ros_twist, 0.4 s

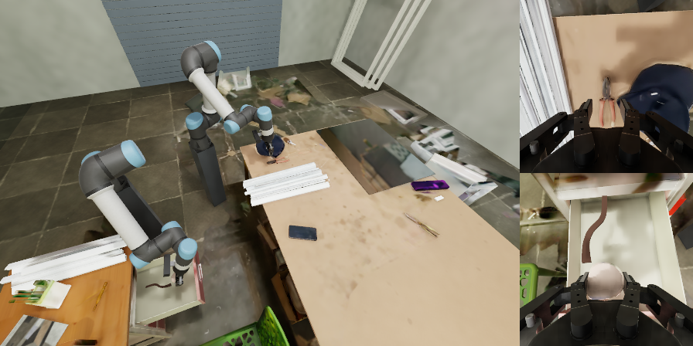R 696 -233 218, -10 -42 -90, -92 37 -7, 47. L 461 565 443, 6 13 -99, -92 38 0, 43. Camera 1158 -75 1336, -50 41 -76, 63 78 0

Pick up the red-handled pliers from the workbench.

right_twist: {linear: {x: 0.004, y: -0.008, z: -0.006}, angular: {x: 0.00, y: 0.04, z: 0.01}}
right_gripper: {position: 0.007}
left_twist: {linear: {x: 0.000, y: 0.000, z: 0.001}, angular: {x: 0.00, y: 0.00, z: 0.00}}
left_gripper: {position: 0.042}
